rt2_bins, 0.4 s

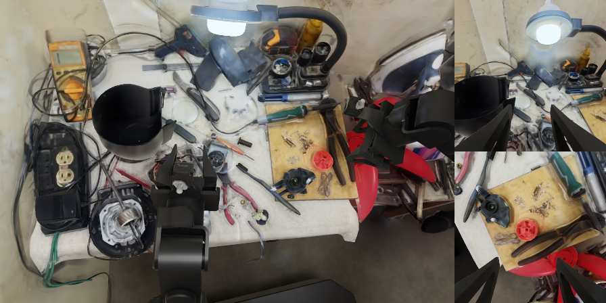R 577 -167 137, 18 29 -94, 84 -54 0, 65. L 594 162 207, 96 -23 -17, -23 -97 0, 44. Base. Camera 395 177 716, 34 -14 -93, -21 -97 7

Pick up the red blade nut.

0 130 132 116 132 122 142 86 128 128 128 128 128 128 140 128 128 128
